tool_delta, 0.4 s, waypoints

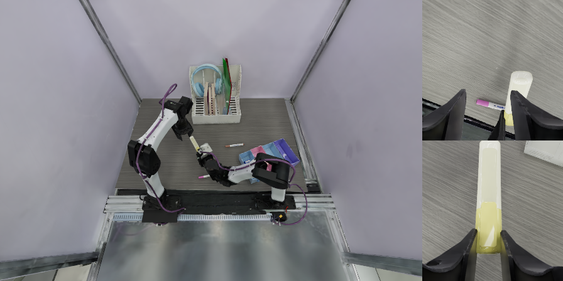R -87 841 416, -50 14 86, 86 -1 51, 22. L -168 788 490, -12 97 20, 85 0 53, 42. Camera 966, -3 86 50, 100 3 0

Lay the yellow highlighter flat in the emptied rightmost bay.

R510536501490491504478 L501450509501499503499
